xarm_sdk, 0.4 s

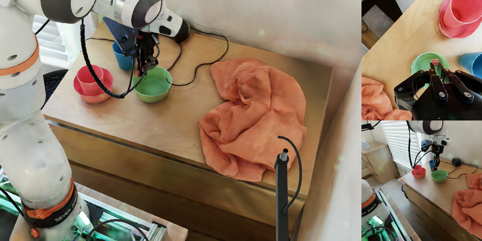R 453 8 102, -15 9 -99, 62 79 -2, 14. Camera -303 -469 1059, 54 25 -80, 42 -91 0
arm.set_servo_cartesian([453.2, 7.7, 101.6, -178.9, -9.8, 141.8])
arm.set_gripper_position(135)

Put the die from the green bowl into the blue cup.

arm.set_servo_cartesian([521.4, 90.2, 129.8, -180.0, -1.9, 142.4])
arm.set_gripper_position(2)
